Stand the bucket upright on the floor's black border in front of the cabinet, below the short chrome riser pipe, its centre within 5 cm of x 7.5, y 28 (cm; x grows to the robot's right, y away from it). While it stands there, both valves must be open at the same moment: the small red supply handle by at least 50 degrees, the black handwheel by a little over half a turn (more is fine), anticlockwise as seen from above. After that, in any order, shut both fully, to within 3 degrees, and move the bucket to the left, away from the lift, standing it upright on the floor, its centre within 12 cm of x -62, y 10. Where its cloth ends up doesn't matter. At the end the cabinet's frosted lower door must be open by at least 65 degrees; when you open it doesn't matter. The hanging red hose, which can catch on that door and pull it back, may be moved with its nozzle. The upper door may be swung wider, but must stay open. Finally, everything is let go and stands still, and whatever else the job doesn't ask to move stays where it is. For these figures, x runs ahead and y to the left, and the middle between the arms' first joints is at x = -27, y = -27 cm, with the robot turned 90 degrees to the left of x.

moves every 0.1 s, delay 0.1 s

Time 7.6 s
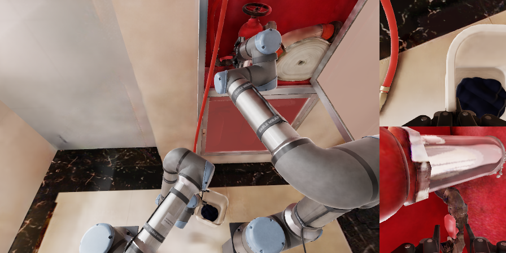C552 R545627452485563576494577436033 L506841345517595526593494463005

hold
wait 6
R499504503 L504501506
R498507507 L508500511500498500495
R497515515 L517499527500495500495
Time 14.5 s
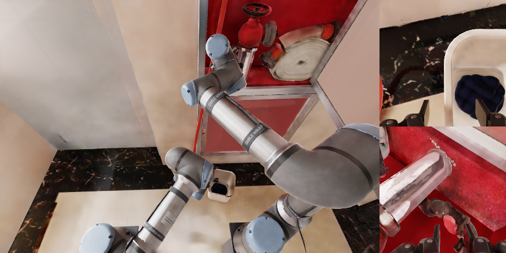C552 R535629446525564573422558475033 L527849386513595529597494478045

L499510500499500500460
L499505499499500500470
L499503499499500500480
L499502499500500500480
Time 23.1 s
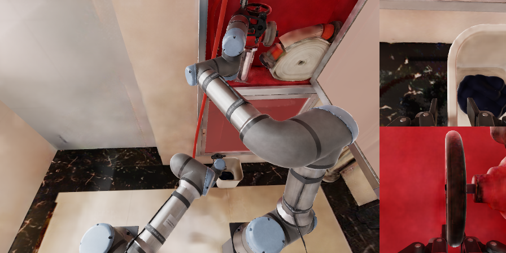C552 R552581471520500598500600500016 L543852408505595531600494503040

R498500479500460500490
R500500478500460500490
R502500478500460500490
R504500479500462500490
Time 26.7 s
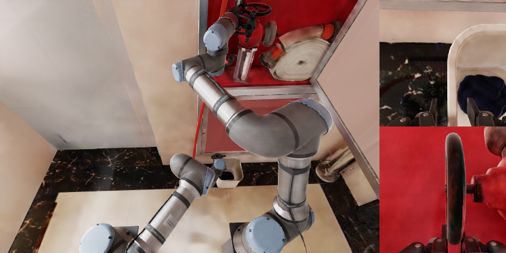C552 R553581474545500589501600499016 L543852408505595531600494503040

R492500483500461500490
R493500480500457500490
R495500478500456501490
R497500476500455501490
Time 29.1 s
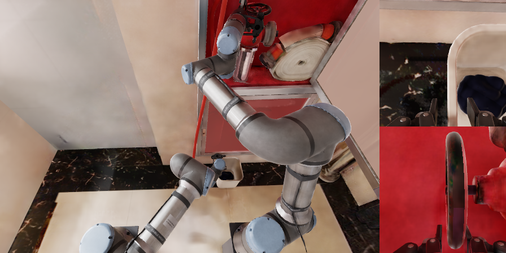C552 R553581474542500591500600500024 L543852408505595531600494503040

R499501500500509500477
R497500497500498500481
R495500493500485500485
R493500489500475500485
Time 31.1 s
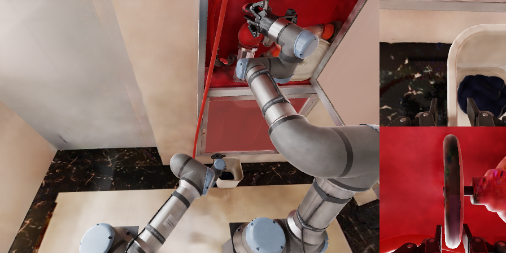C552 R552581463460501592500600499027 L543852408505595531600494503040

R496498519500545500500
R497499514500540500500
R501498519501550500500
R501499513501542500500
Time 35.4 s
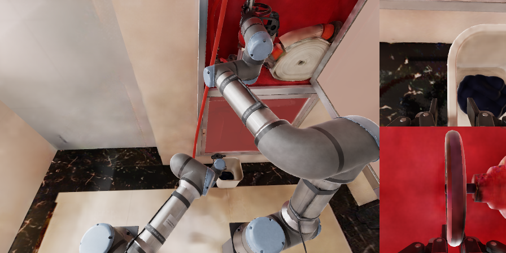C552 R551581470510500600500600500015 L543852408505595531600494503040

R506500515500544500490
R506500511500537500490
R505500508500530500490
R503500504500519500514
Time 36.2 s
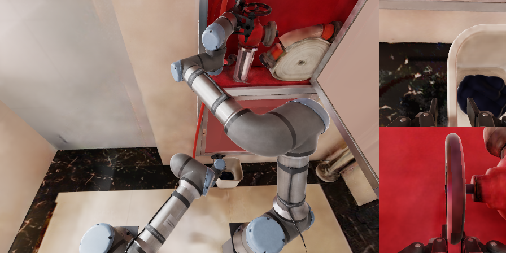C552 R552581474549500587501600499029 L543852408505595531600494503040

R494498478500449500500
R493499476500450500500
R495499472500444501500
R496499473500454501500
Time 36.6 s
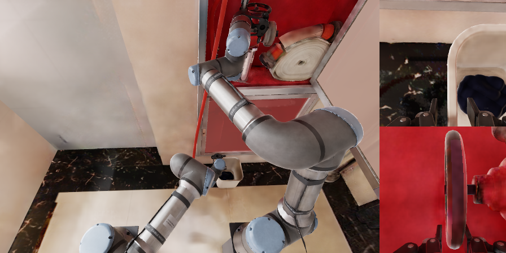C552 R552581471513501599501600499027 L543852408505595531600494503040

R498499472500449501500
R500499474501457501500
R502499476501460500492
R504498477501463500492
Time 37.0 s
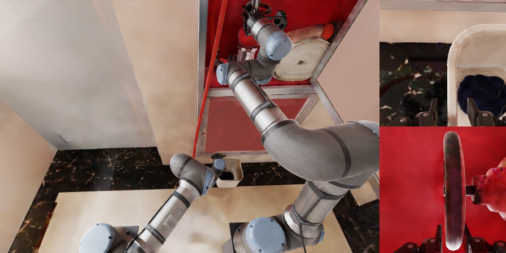C552 R551581465474501597500600499027 L543852408505595531600494503040

R504499484500473500483
R504499489500482500483
R502500495500493500477
R500500500500502500481
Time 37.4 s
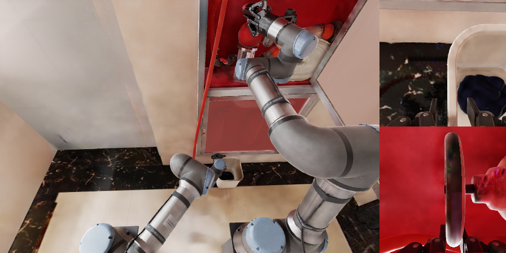C552 R552581462454500589500600500015 L543852408505595531600494503040

R498500506500515500485
R497500510500525500485
R497500514500534500485
R497500516500539500490
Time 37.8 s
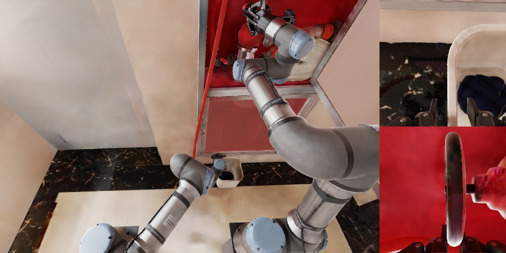C552 R551581464466500594500600500016 L543852408505595531600494503040

R499500517500542500490
R500500517500544500490
R502500517500545500490
R503500517500545500490
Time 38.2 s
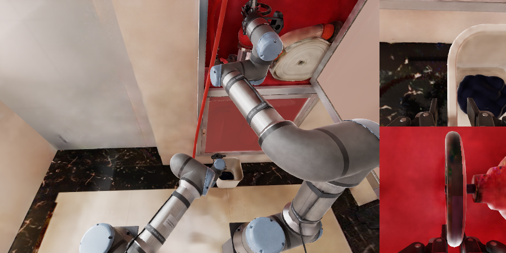C552 R551581469501500600500600500016 L543852408505595531600494503040

R505500516500544500490
R506500515500543500490
R505500512500536500490
R504500509500530500490
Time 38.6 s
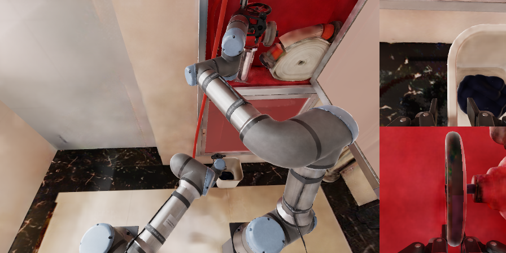C552 R552581473537500593500600499016 L543852408505595531600494503040

R502500505501520500514
R500500502501512500512
R497500498500498500512
R495500494500486500512
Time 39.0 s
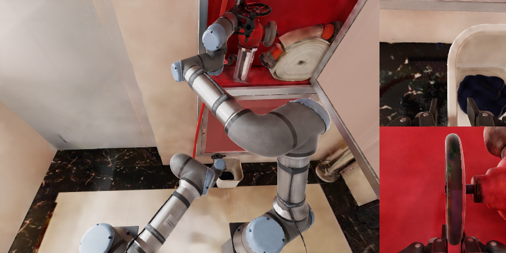C552 R553581474551500586500600500016 L543852408505595531600494503040

R492500485500463500512
R494498478500449500500
R494499476500450501500
R495499472500444501500
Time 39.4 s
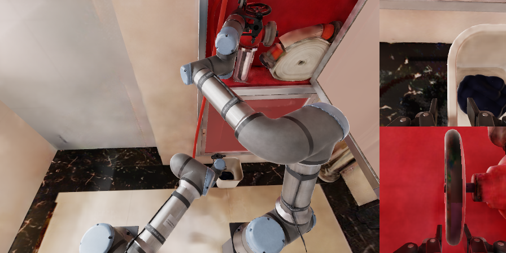C552 R552581472523500597501600499027 L543852408505595531600494503040

R496499473500454501500
R498499472500449501500
R500499474500457500500
R502499476500460500492
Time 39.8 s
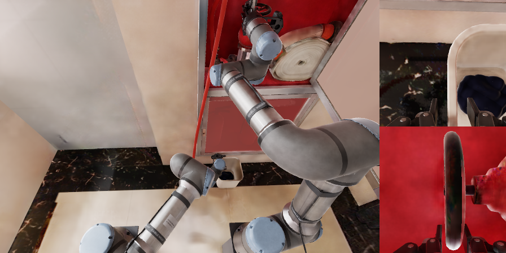C552 R551581467482501598500600499027 L543852408505595531600494503040

R504499477500463500492
R504499484500473500483
R504499489500482500483
R502499495500494500477
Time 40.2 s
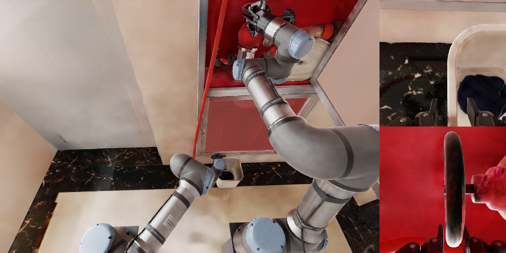C552 R552581462456501590500600499019 L543852408505595531600494503040

R501499500500503500481
R498500506500515500485
R497500510500525500485
R497500514501533500485
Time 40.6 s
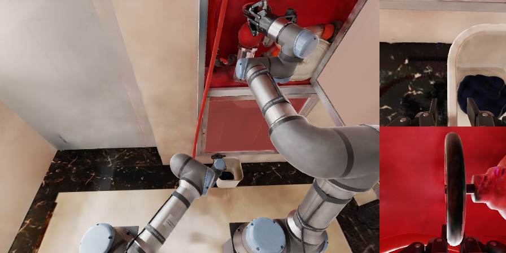C552 R552581463460501592500600499016 L543852408505595531600494503040

R498500516501539500490
R499500517501542500490
R501500517500544500490
R502500517500545500490
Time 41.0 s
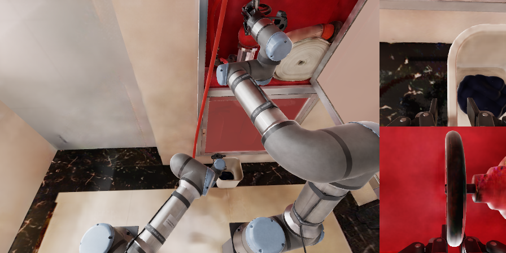C552 R551581467491500600500600500016 L543852408505595531600494503040

R503500517500545500490
R505500516500545500490
R506500515500544500490
R505500512500537500490
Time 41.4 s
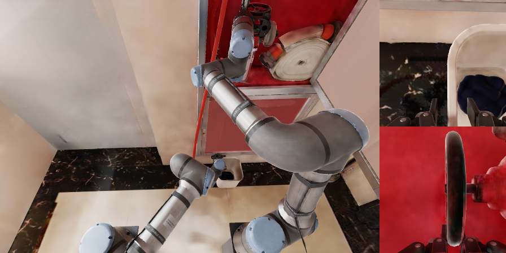C552 R552581472528500596500600500016 L543852408505595531600494503040

R504500508500530500490
R502500505500519500514
R501500502500511500512
R498500498500498500512
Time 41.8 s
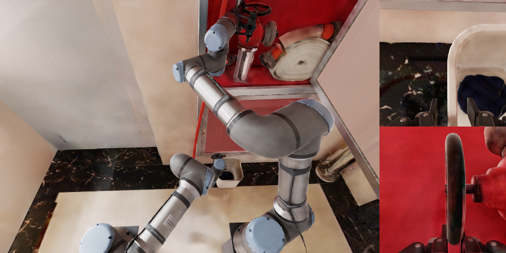C552 R553581474550500587501600499016 L543852408505595531600494503040

R495500495500486500512
R492500485500464500512
R494498478501449501500
R494499476501451501500
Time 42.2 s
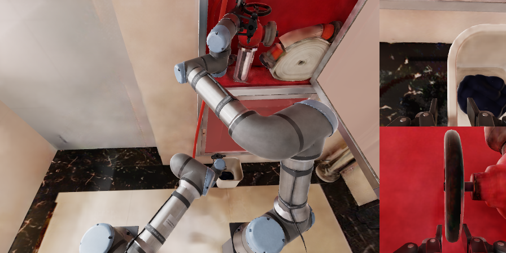C552 R552581473535500594501600499027 L543852408505595531600494503040

R495499472500445501500
R496499473500454500500
R498499472500449500500
R500499474500457500500
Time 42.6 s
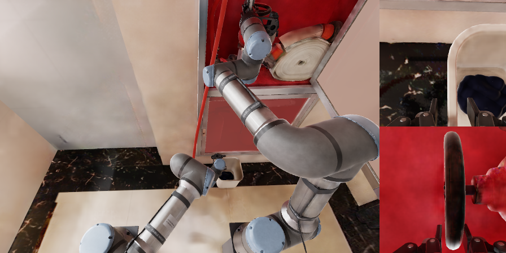C552 R551581468492501600500600499028 L543852408505595531600494503040

R502499476500460500500
R504498478500463500500
R504499484500473500500
R504499489500482500500
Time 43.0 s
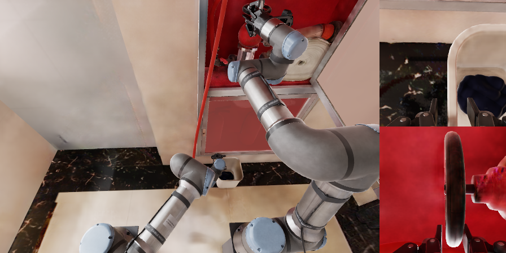C552 R552581463460501592500600499028 L543852408505595531600494503040

R503499493500490500500
R502500496500495500500
hold
hold
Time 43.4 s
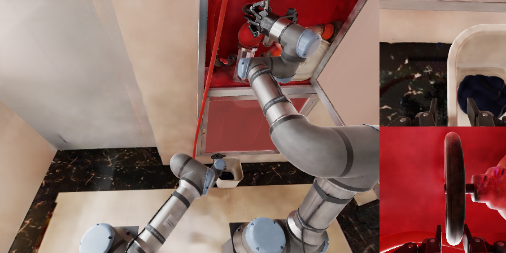C552 R552581461452501588500600499028 L543852408505595531600494503040

hold
hold
hold
hold
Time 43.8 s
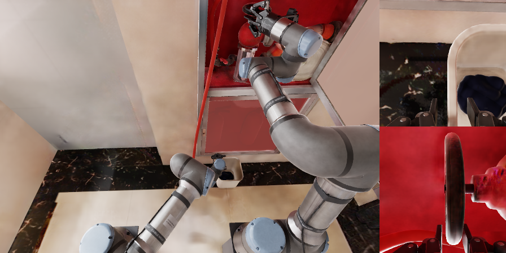C552 R553581461452501588500600499028 L543852408505595531600494503040

hold
R500500501500500500492
R499500500500500500492
R499500500500500500483
R499500500500500500483
R499500500500500500477
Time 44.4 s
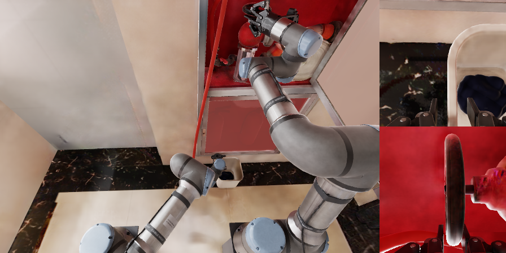C552 R553581461452501588500600499020 L543852408505595531600494503040

R499500500500500500481
R499500501500502500485
R499500502500504500485
R498500504500510500485
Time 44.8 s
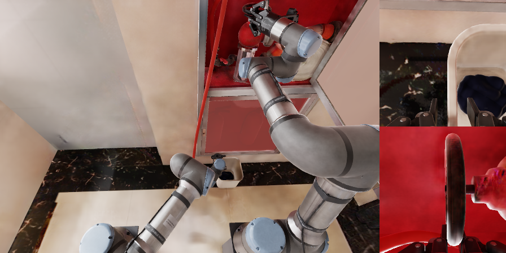C552 R552581461453501588500600500016 L543852408505595531600494503040

R497500506500516500490
R497500510500523500490
R497500512500529500490
R497500514500533500490
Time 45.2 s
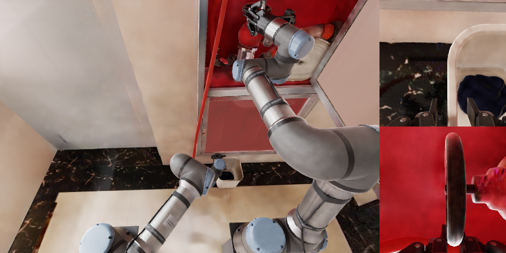C552 R552581463466501594501600499016 L543852408505595531600494503040

R498500514500536500490
R499500514500537500490
R500500514501538500490
R502500514501538500490
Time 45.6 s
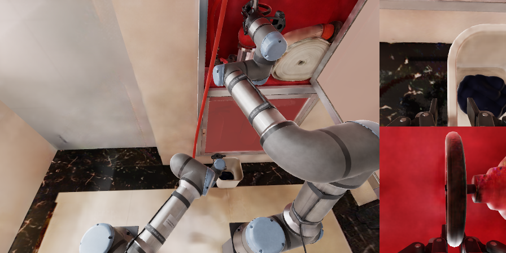C552 R551581467496501600501600499016 L543852408505595531600494503040

R502500515501538500490
R503500513500535500490
R503500511500532500490
R502500509500525500490
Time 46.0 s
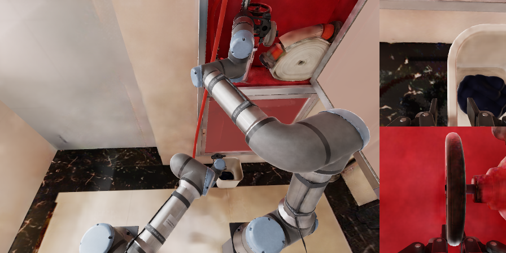C552 R552581471526500596501600500016 L543852408505595531600494503040

R502500507500520500490
R501500505500514500490
R500500504500510500490
R499500503500506500490
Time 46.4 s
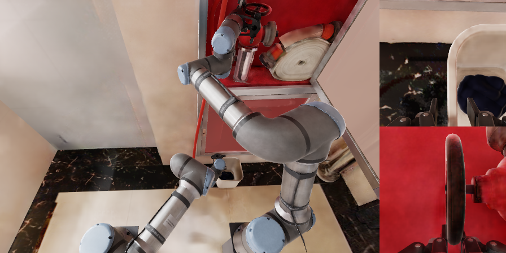C552 R553581473542500591501600500016 L543852408505595531600494503040

R499500502500504500490
hold
hold
hold
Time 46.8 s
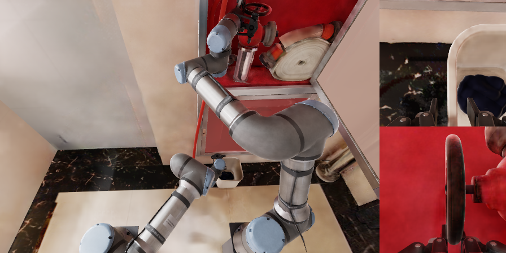C552 R553581473545500589501600500016 L543852408505595531600494503040

hold
R498500501
R498500501
R498500501
R498500501
R498500501
hold
R498500501500501500490
R499500502
R499500502
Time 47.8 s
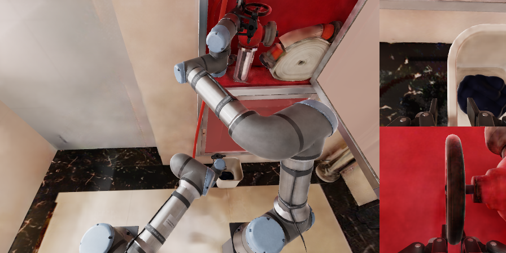C552 R553581473546500589501600500016 L543852408505595531600494503040

R499500502
hold
hold
hold
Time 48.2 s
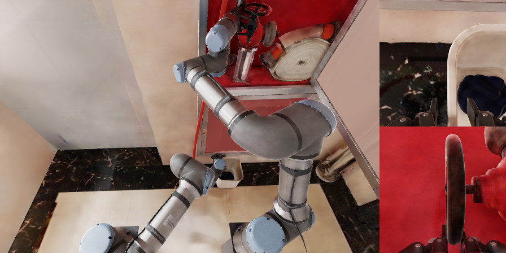C552 R553581473546500589501600499016 L543852408505595531600494503040

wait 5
R498500501500500500517
R498500501500500500517
R497500499500500500517
R496500497500500500517
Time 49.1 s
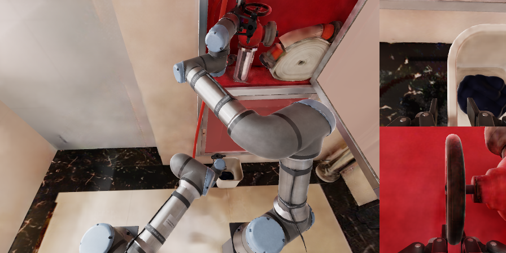C552 R553581473547500588501600499017 L543852408505595531600494503040

R492500489500500500516
R489500480
R483503466500501503500
R478508455499501505500
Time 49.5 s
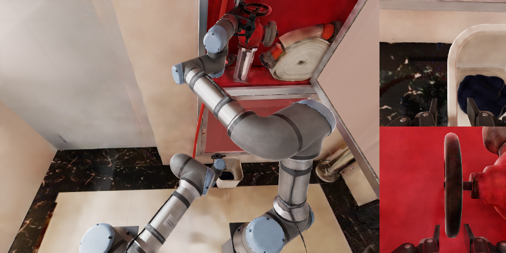C552 R550581471547500588501600499032 L543852408505595531600494503040

R476522445497502513500
R477535439494502519500
R479549438492503526500
R482560438490504532500
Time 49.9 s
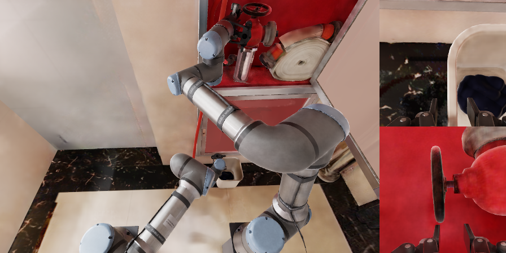C552 R545587458547509588489599495032 L543852408505595531600494503040

R484569445488504536500
R484576453487505539500
R484580469486506542500
R482582483485506543500
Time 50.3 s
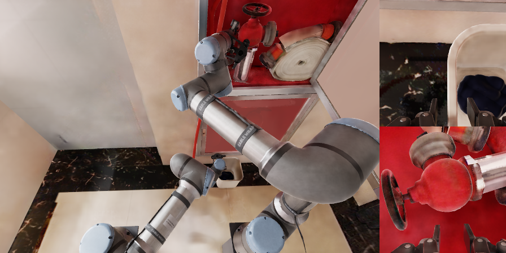C552 R541603445543532584461591485032 L543852408505595531600494503040

R482578495486506542500
R484573504486506540500
R487558506489505533500
R489545507491504526500
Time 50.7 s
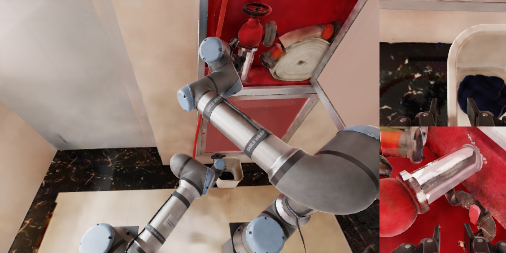C552 R536622444531556577432570477032 L543852408505595531600494503040

R493530505494503517500
R496517504497502510500
R499509502498501505500
R500504502
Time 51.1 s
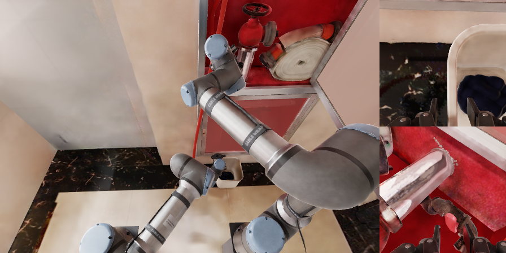C552 R534629445525563573423559475032 L543852408505595531600494503040

R501502501
hold
hold
hold
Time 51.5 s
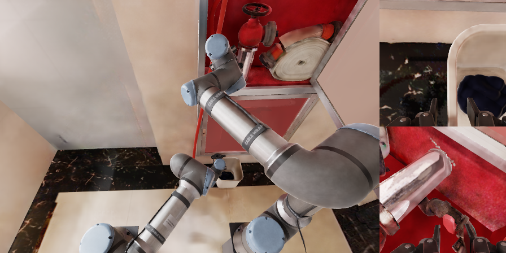C552 R534629446525564573423558475032 L543852408505595531600494503040

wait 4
R502503504500499500500
R504506507500497499500
R508513516500495498500
R511519523500493497500
R514521527499492496500
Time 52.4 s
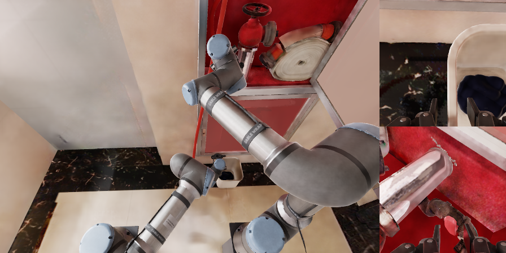C552 R536631448523564573424559473032 L543852408505595531600494503040

R515520528499492496500
R515514524499488494500
R514507521499483492500
R513501517499475488500
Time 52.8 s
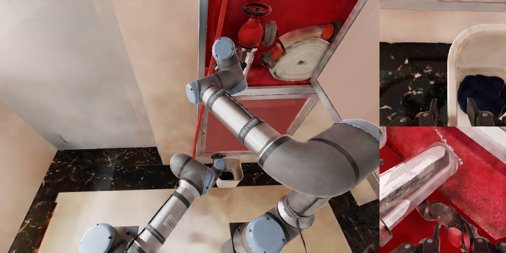C552 R539635455520564575429562466032 L543852408505595531600494503040

R511498515498468484500
R510496514499464482500
R508496514499461481500
R506495514500461481500
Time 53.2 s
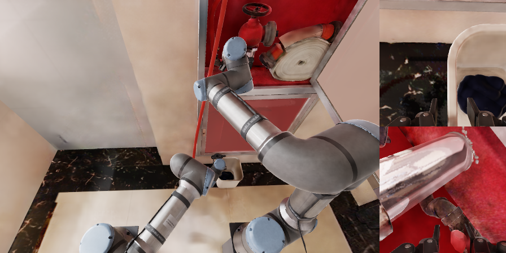C552 R541635458508563577449569449033 L543852408505595531600494503040

R505495514500462481500
R503495512501468484500
R502495510501474487500
R501496506501482491500
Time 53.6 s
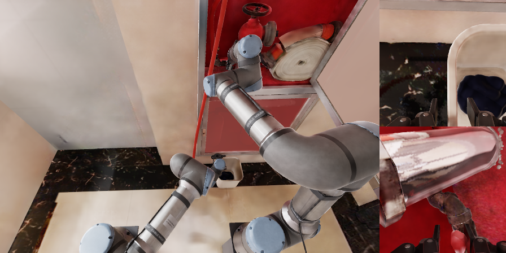C552 R542635461494563578477575438033 L543852408505595531600494503040

R501497504501489495500
R500498502501494497500
R500498501501497499500
hold
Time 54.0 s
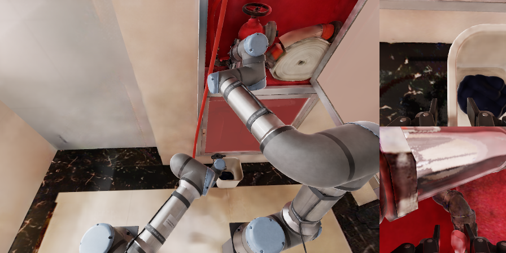C552 R542634462489563577486576436033 L543852408505595531600494503040

hold
hold
hold
hold
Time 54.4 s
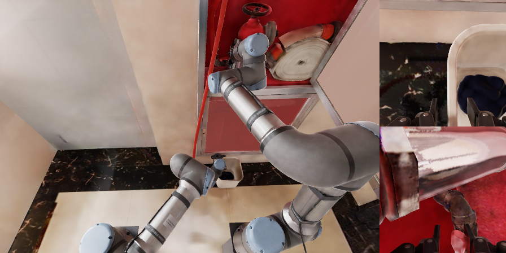C552 R542634462489562577486576437033 L543852408505595531600494503040

hold
R500499501500499499500
R500499501500498499500
R500498502500496498500
R500498502500495497500
R500498502500495497500
R500499502500494497500
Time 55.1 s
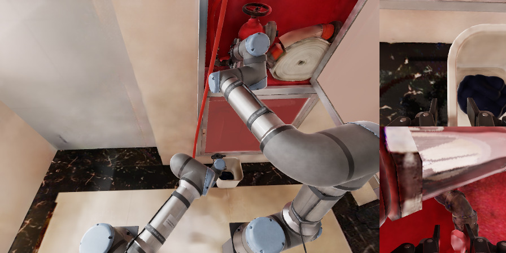C552 R542634463487562577490576436033 L543852408505595531600494503040

R500499502500495498500
R500499502500495498500
R500499502500497499500
R500499502
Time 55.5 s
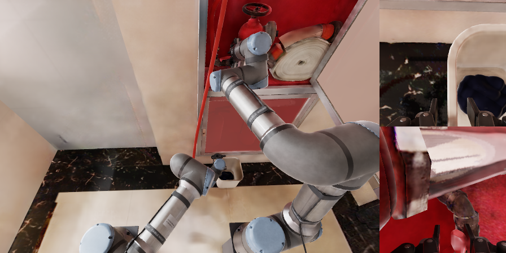C552 R542634463485563577494577436033 L543852408505595531600494503040

R500499502
R500499503
R500500500
hold
